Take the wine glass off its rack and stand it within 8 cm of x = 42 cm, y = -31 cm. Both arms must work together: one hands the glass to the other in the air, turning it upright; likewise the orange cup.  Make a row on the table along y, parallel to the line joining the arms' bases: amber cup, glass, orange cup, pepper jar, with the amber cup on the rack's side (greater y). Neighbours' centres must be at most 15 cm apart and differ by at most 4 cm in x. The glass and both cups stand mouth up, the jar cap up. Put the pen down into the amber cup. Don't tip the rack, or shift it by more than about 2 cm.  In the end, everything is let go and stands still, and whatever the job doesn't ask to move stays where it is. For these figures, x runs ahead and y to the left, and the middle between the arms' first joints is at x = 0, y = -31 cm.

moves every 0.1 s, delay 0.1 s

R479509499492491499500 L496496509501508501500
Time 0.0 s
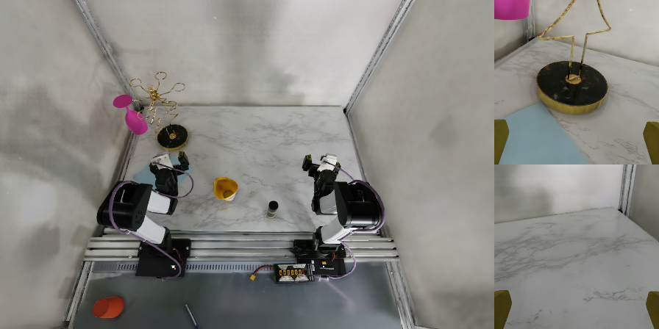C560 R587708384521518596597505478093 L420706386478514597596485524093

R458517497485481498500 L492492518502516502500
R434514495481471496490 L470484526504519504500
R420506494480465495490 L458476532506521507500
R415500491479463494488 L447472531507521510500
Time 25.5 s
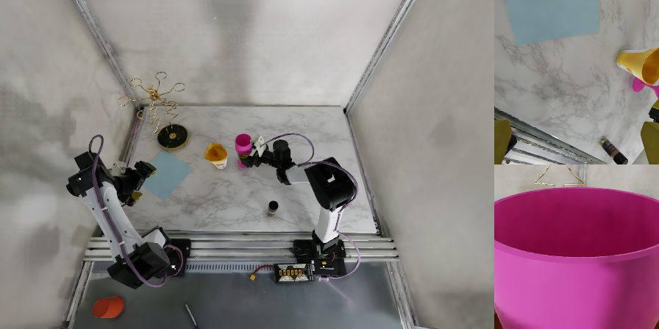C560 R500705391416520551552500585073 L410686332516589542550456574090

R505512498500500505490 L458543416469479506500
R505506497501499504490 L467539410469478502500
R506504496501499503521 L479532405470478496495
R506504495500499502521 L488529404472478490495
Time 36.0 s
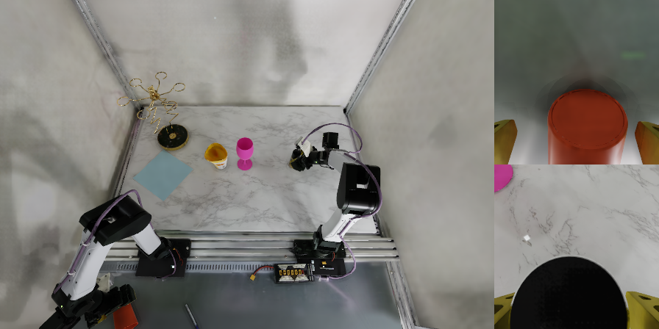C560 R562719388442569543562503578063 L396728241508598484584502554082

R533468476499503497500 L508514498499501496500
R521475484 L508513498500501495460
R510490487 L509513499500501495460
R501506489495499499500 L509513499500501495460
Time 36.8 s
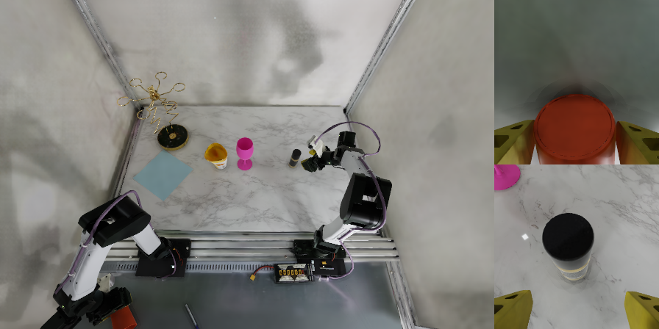C560 R569709383444569545564501577063 L396729240508598483584503554054

R503507498497501499500 L512488505503501494490
R503507498497501499500 L510474502502501495490
R503507498 L508463498500501496490
R503506499 L508473499499501496490
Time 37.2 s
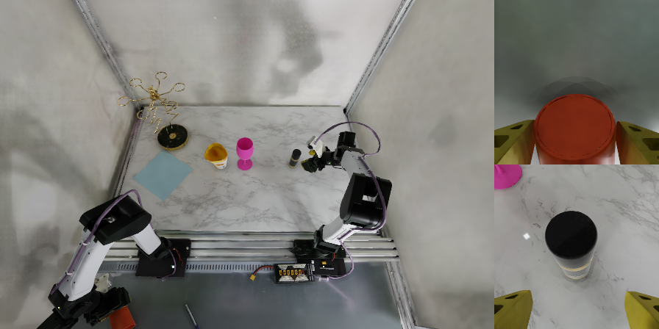C560 R569709382444570545564502577063 L395721239507598482584504554054

R503506500 L511489503501501495490
R502505500 L513502507503501493490
R501504499 L512504505503501494490
R500502500 L510504503502501495490
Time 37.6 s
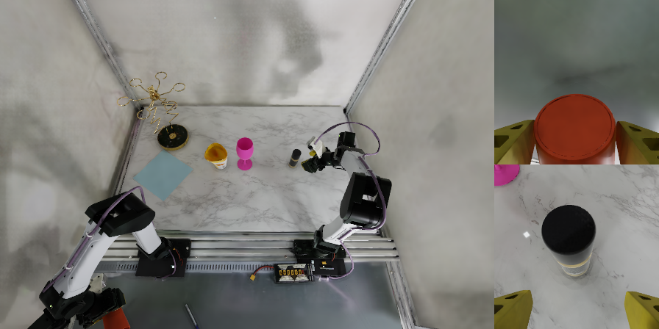C560 R570710382445571544564502577063 L396718240508598483584503554054

L510503501501501495490
L509503501501501495490
L507503501501501496490
L505503501
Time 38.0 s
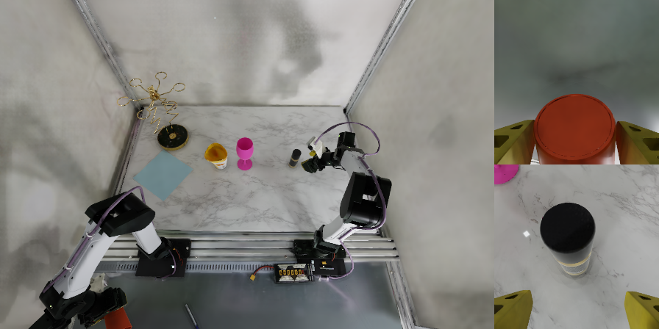C560 R570710382445571544564502577063 L397718240510598482585501553054

L503504501
L502504501
L501504502
L500503502
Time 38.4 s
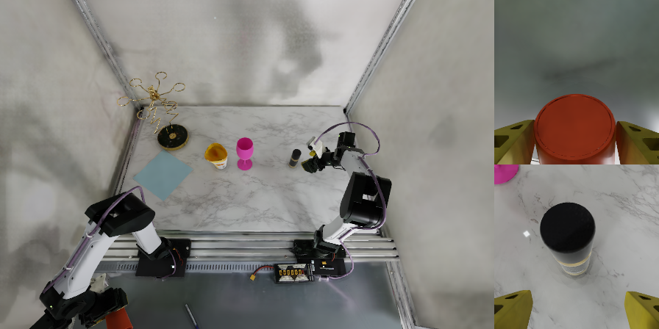C560 R570710382445571544564503577063 L398719240511598482585500553054

L500503502
L500502501
hold
hold
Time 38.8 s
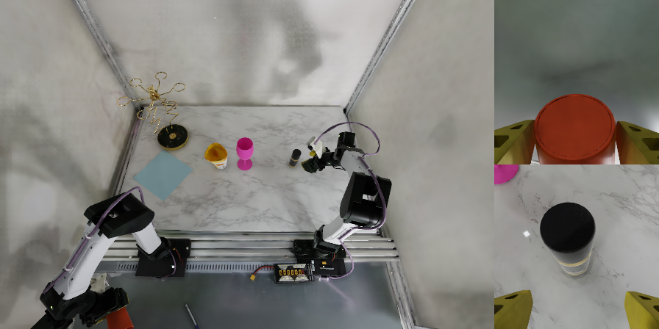C560 R570710382445571544564503577063 L398719240512598483585499553054

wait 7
R490482497506497499500 L494494521502495501490
R479465493512495498500 L489488543505490502490
R462442487521491498507 L481478566505489504490
R448423483529486498507 L479469579504487507490
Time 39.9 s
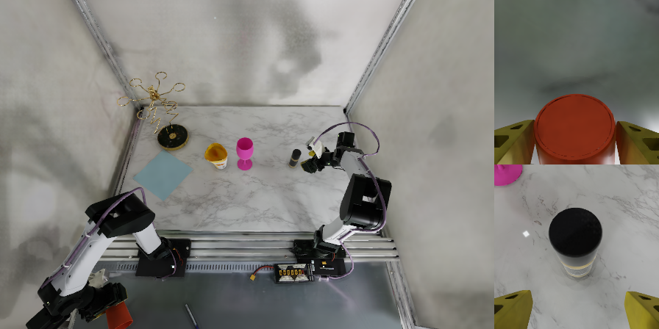C560 R563702379443568547559494581068 L393716252511598485584498554054

R441416482533484500507 L480464586505486511490
R440418482534483502500 L484462587507485513490
R440422478533482505506 L489460587511483515490
R440421476534481506500 L493458587513483517490
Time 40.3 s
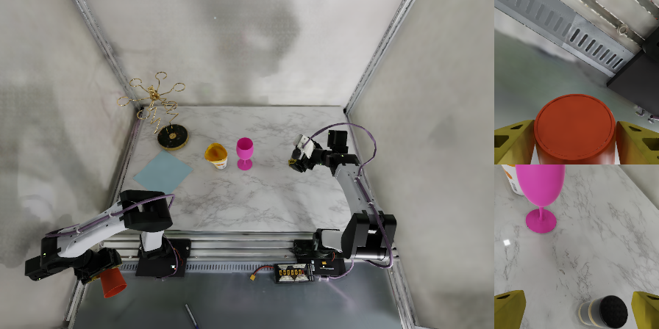C560 R546682373435554553544471585075 L387708276501599489584505554054

R441416473536480509506 L502458587518482515490
R442412470537480511500 L509458587522482513490
R444409466537480514506 L518458585526482509490
R446405463538480516500 L524457585529483505490
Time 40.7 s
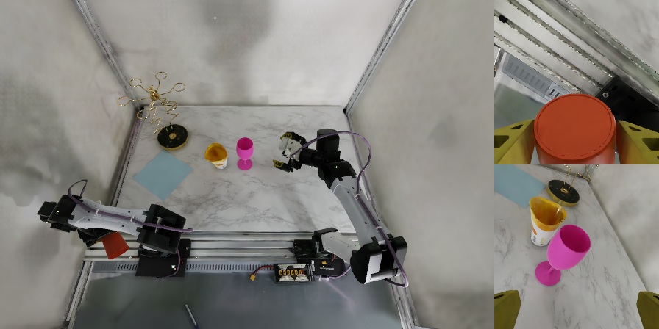C560 R527663364420535549527448581082 L388697303488599504581508557054

R448404459536481518506 L533455582532483499490
R450402456534481520500 L538452580534483495490
R458410458529484519500 L547450575534485489490
R467420463523487518500 L553447572534486485490
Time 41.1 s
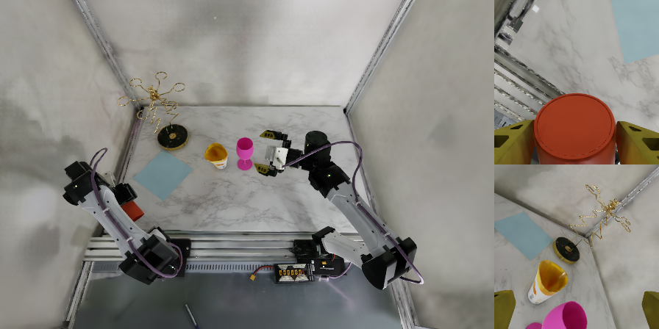C560 R508646351407514533515432572087 L401687328491596527579491560054

R483440477517494514500 L559442565534488480490
R495456490512499511500 L563438562534489476490
R502467499508502508500 L567433556533491472490
R503471500507503507500 L572429552532493468490
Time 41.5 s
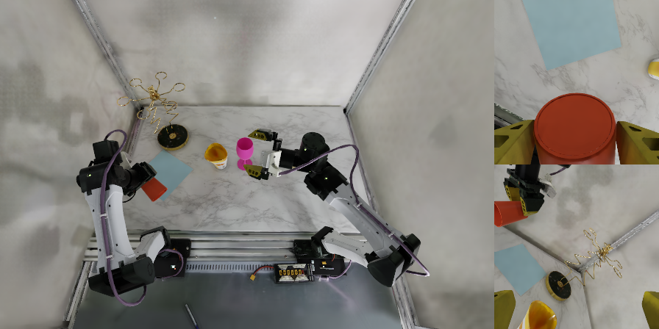C560 R503638345404505526514427567087 L425673344511587549572459557054

R503472500507503507500 L576424545529494464490
R503472500507503507500 L579420540527496460490
R503474500506502506500 L581415535523497456490
R502480498505501505500 L582412532520498454490
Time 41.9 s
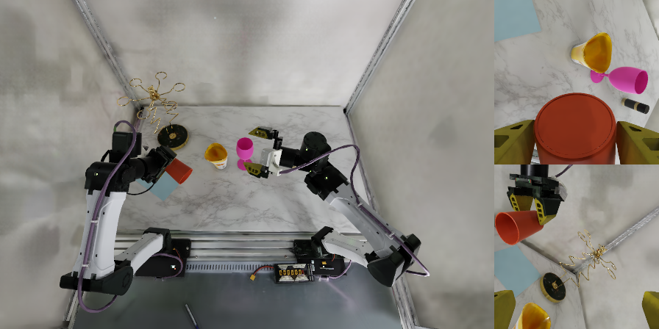C560 R503633346404501528518425564087 L446659350533573560557434549054

R502489498503501503500 L583414528514499453490
R501497498 L584415523511500453490
R501500498 L575427517506500458490
R501501498 L566438513502501463490
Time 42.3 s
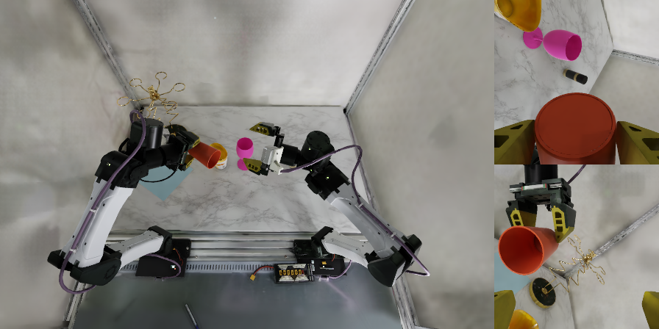C560 R503630346404498529520424562087 L474646355558558557530419551054

R501501498 L541447510504499472490
R501502498 L523450508508499479490
R500503499 L512453505511499484490
R500504500 L510455504512500486490
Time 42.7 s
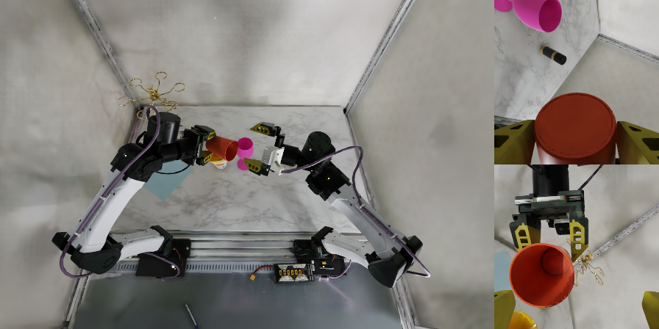C560 R503629345404497529521424561087 L480644357563555556520420556054

R499504501 L509457504512501488490
R499504501 L509458504513501489490
R499504501 L508462503512502490490
R499504501 L507471503510502492490
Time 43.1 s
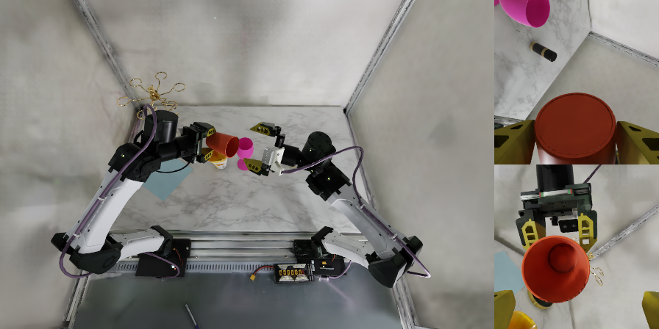C560 R503629345404497529521424561087 L481638357565549558516416553054

R499504501 L504479502507501494490
R499504501 L502484501506501496490
R500504501 L500489500504500497490
R500504501 L499493499503500499490
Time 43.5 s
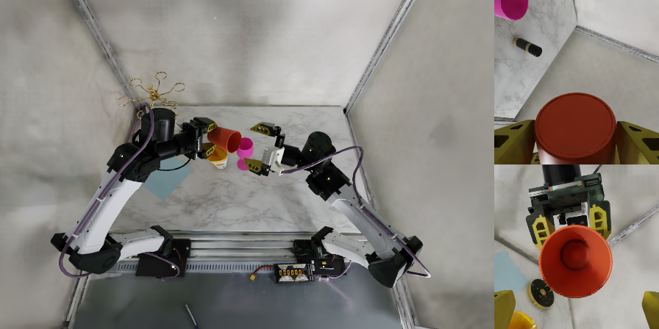C560 R503629345404497529521424561087 L483633358568542560512413548054

R500504501 L499497499
R499504501
R500504501
R500503500 L500502500
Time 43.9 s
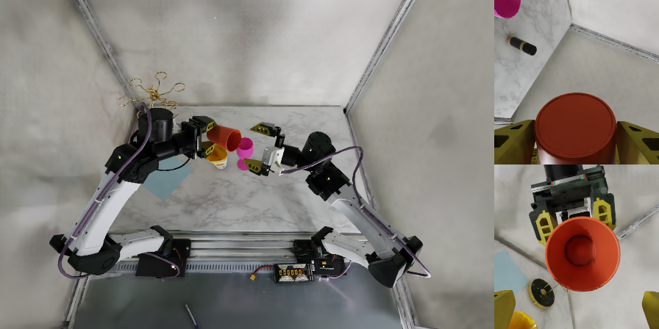C560 R503630345404497529521424561087 L483632358569541560511412547054

R500503500 L500502500
L499502501
L499502501
L498502501
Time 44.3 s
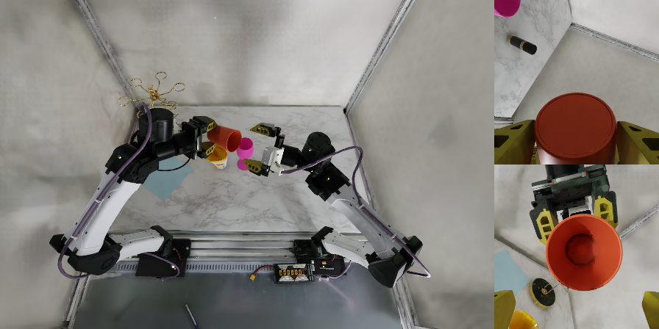C560 R503631345404498529520424562087 L483632357569541560512412546054

L498502501
L499502501
L499502501
L499502501
L499502501
hold
R489493504501502500500
R477486508502504500500
R465486511501503500500
R461486514502503500500
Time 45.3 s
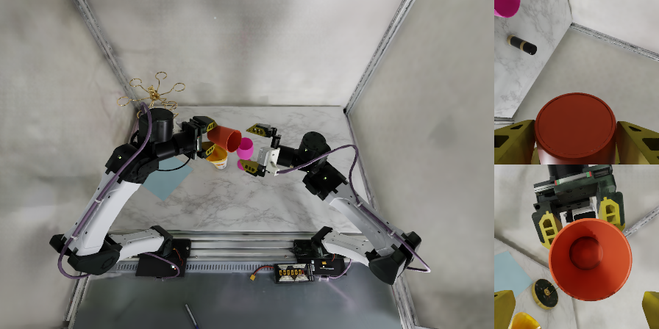C560 R495630346404500528518425564087 L483632357569541560512412546054

R469489514502503501500
R476488512503503501500
R485486508504502502500
R489484505504501503500
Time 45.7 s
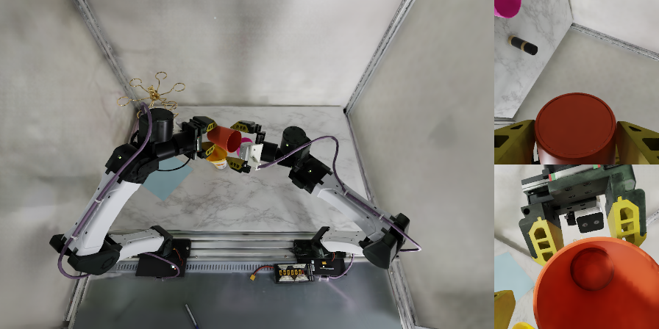C560 R488632349404503529517426565087 L483633357569541560512412546054

R493483503505501503500
R495483502505501503500
R496483502505501504460
R496483502504501504460
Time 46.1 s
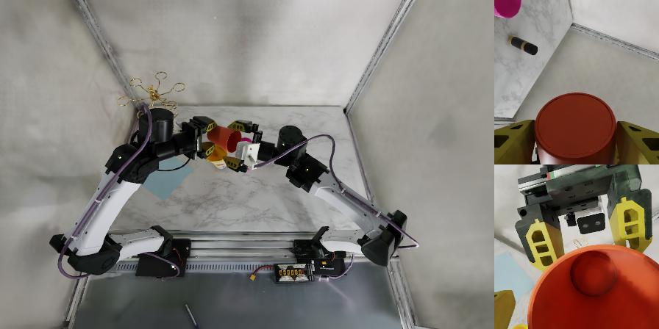C560 R488631350405502531519425564069 L483633357569543559514413547054

R495486500504499503460 L501498502
R494487498503498503460 L500496503
R494487498503498502460 L501497502
R494488498503498503460 L502497502
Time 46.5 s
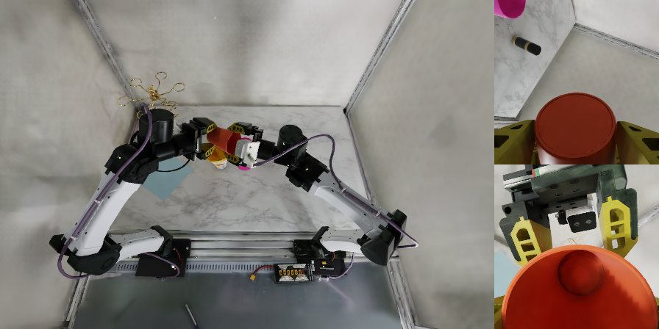C560 R488631351405502532519425563064 L482633357568543559514413547054

R495489498503499503490 L502498502
R496489498502499503490 L502498503
R496489498502499503490 L502499503
R496489497502499503490 L502499502
R496489497502499503490 L503499502
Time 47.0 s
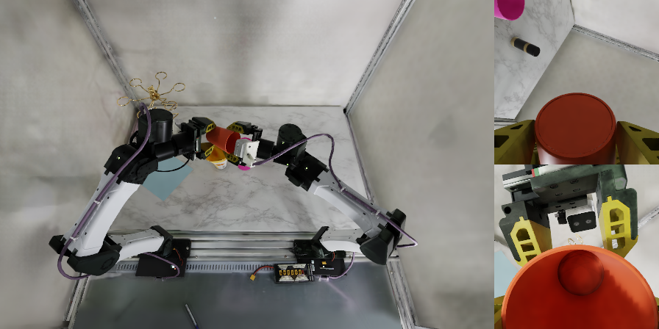C560 R487631351405502532519425563064 L482633357568542560513413547054

R497489497502499503490 L503499502
R497489497502499503490 L503498502
R497489497502498503490 L503499502
R497490497502499503490 L503499501500500498526
R497490497502499503490 L502499501500500498526
R497490497502499503490 L502498500500501498523
